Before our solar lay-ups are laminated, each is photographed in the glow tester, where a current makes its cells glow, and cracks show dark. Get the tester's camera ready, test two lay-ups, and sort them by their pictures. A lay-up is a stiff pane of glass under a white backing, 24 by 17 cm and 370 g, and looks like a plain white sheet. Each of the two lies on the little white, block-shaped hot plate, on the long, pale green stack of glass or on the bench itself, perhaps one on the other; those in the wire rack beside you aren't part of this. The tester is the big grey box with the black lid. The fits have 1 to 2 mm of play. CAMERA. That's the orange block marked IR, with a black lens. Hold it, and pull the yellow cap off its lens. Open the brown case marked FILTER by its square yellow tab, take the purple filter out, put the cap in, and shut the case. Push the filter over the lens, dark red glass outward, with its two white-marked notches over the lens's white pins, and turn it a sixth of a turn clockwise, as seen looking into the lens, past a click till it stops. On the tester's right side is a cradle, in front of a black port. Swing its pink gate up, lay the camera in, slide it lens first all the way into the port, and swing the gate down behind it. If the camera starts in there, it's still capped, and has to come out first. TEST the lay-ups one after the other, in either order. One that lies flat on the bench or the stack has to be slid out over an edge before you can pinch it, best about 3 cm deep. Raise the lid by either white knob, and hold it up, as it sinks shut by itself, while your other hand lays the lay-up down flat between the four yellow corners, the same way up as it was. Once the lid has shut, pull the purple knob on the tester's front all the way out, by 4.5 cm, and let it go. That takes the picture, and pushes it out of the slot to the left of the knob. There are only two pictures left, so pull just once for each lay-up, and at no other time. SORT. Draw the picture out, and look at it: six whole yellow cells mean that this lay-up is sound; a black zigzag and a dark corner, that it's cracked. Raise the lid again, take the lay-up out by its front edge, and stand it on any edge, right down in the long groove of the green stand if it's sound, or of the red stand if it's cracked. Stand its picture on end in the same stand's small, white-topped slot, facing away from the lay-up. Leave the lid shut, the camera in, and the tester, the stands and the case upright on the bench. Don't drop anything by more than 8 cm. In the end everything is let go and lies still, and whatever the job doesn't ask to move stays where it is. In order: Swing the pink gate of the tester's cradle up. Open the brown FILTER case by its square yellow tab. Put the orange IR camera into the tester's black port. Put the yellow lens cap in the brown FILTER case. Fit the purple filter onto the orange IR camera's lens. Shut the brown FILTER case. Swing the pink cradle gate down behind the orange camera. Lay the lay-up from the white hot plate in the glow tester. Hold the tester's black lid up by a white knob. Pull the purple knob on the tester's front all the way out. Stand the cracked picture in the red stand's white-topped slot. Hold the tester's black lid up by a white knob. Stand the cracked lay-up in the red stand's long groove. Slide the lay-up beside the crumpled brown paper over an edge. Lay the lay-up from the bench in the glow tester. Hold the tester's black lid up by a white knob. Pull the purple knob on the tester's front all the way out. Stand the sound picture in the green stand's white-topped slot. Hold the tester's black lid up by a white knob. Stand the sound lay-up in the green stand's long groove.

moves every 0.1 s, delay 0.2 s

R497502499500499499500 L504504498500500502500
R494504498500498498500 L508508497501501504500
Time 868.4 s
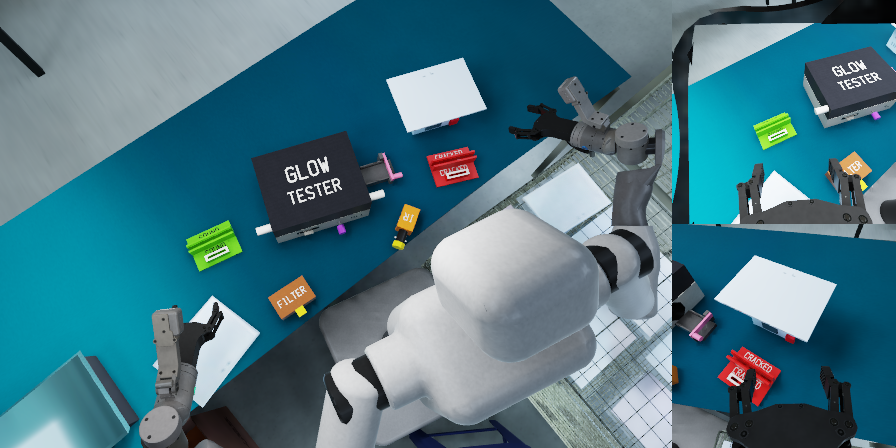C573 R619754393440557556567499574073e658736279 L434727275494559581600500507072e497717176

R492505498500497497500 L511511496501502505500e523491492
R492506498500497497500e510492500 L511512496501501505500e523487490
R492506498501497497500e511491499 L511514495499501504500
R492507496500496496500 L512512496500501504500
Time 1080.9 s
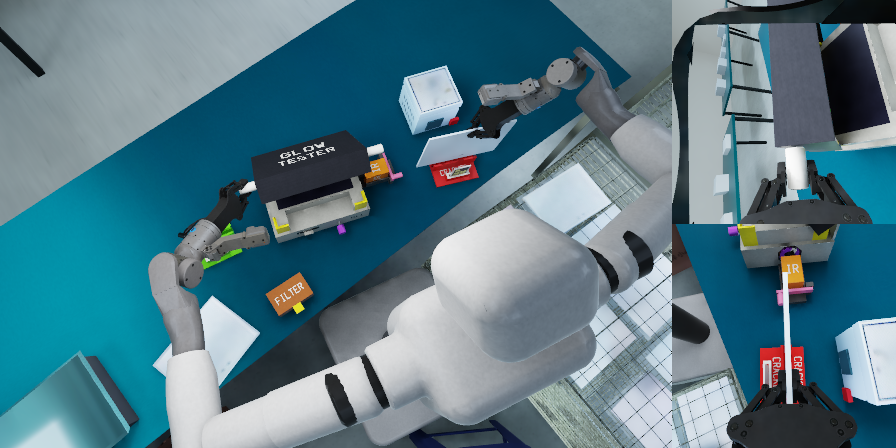C573 R589766387437576485476500597005e667699329 L452749347541539583515587452023e448709215

R501505501
R501505501
R500506500
R499506500
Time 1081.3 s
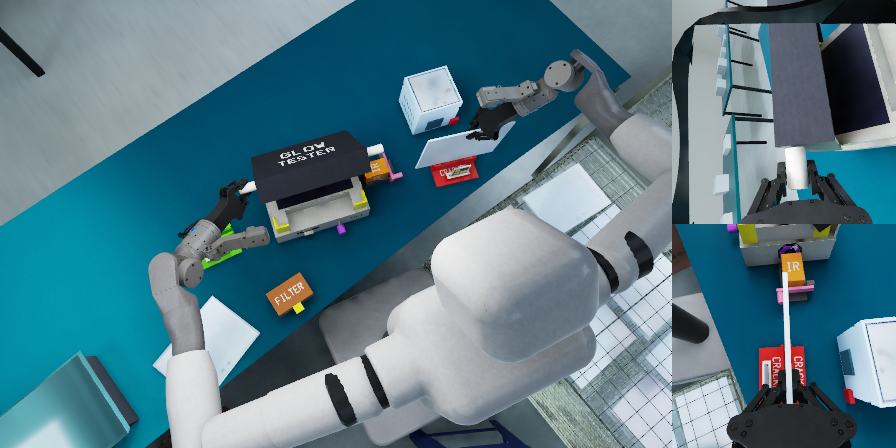C573 R588768387437576485476500597005e667698329 L452749347541539583515587452023e448709215

R499507499
R499507500
R500508499
R500507499e499496503
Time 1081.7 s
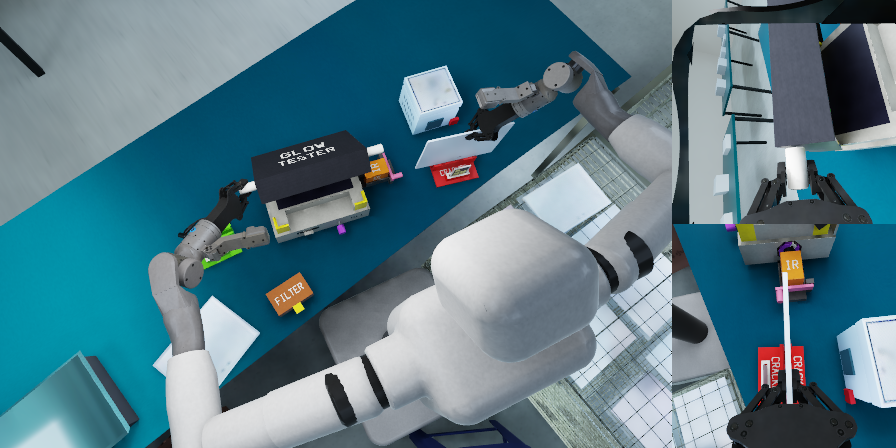C573 R589770387437576485476500597005e667698330 L452749347541539583515587452023e448709215

R500507499e499496503
R501505501
R500506501
R499506500
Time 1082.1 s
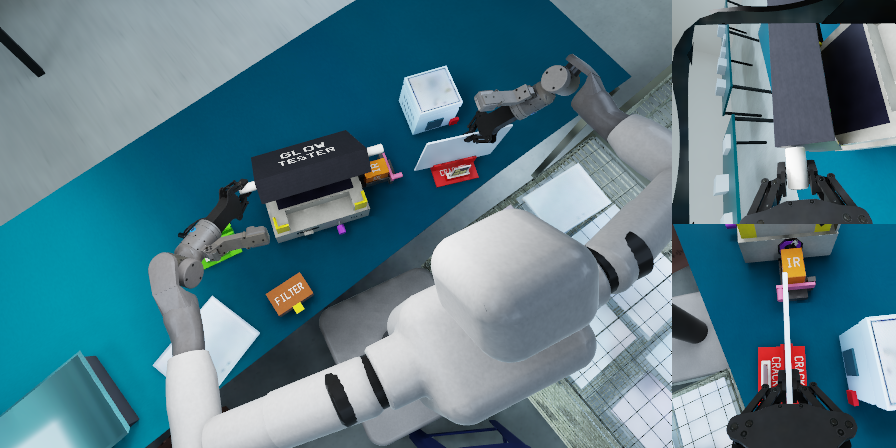C573 R588772387437576485476500597005e667698330 L452749347541539583515587452023e448709215

R499506500
R500507499
R499508499
R499507499
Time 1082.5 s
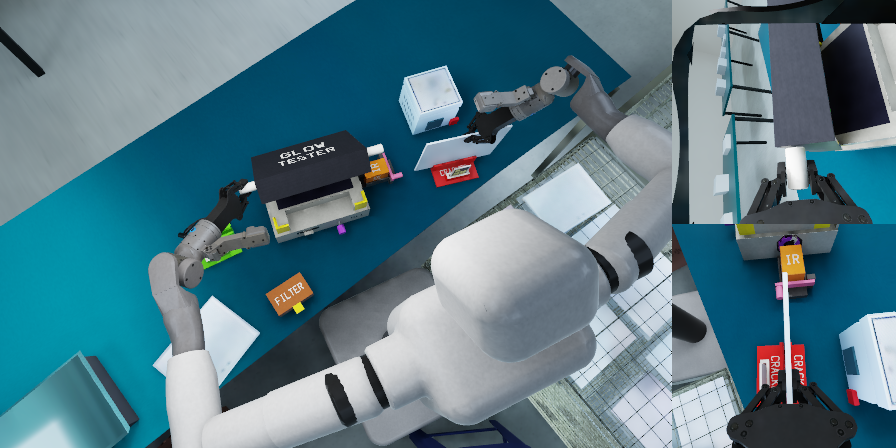C573 R589774387437576485476500597005e666698330 L452749347541539583515587452023e448709215

R499506499
R500500500
hold
hold
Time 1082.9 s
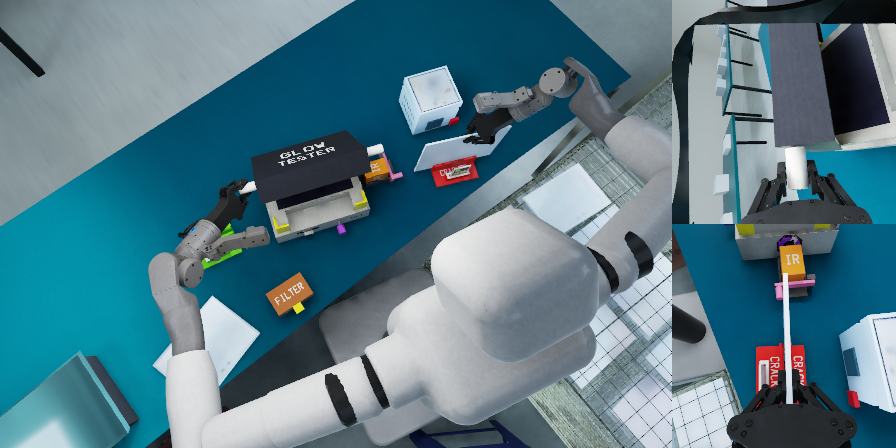C573 R588774387437576485476500597005e666699331 L452749347541539583515587452023e448709215

hold
R500501500500500500540 L502505496
R500501500500500500540 L503509493
R500501500500500500537 L504512490
